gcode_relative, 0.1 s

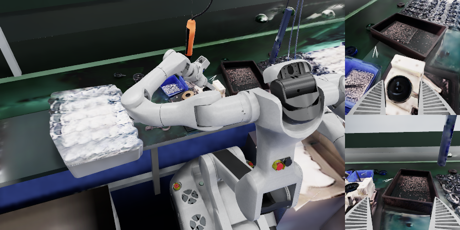R 356 -251 175, 93 1 -36, 0 -100 -3, 119. L 529 -13 132, 30 -60 -74, -91 -42 -3, 68. Camera -528 529 1081, 67 -22 -71, -31 -95 0

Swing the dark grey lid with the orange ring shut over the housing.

T1 G91 G1 X0.0 Y0.0 Z0.0 A0.0 B0.0 C0.0 S118.9
T2 G91 G1 X-11.0 Y2.9 Z2.3 A-3.2 B-2.1 C2.0 S69.1
